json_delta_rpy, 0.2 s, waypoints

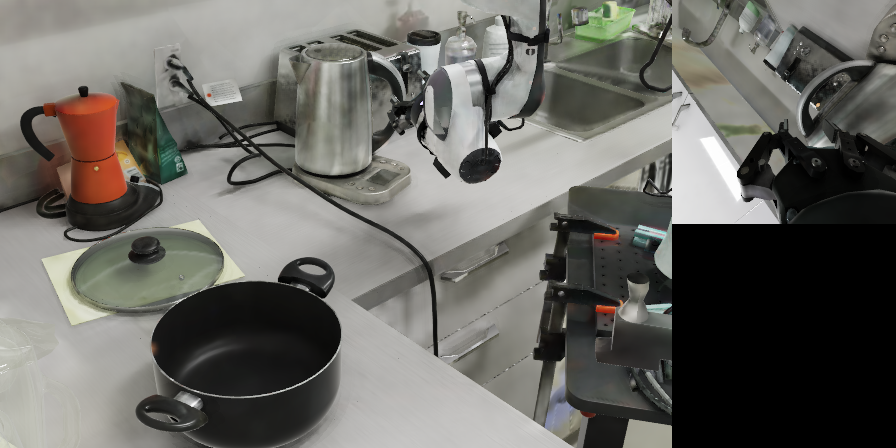R 493 -348 202, 47 -88 1, 69 36 -63, 62. Camera 276 1111 751, 21 -84 -50, -97 -24 0

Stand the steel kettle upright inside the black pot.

{"arm": {"position": {"x": 5.1, "y": -2.5, "z": -9.8}, "rotation": {"roll": 0.5, "pitch": 1.2, "yaw": 1.0}}}
